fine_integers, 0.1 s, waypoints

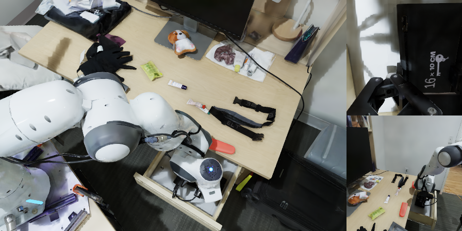R 486 -343 -186, 9 5 -100, 95 30 10, 65. Camera 231 -433 931, 30 34 -89, 74 -67 0
48608,-34344,-18642,18243,25029,1403,6475

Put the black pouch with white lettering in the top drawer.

49121,-34876,-19184,18187,24734,1510,7983
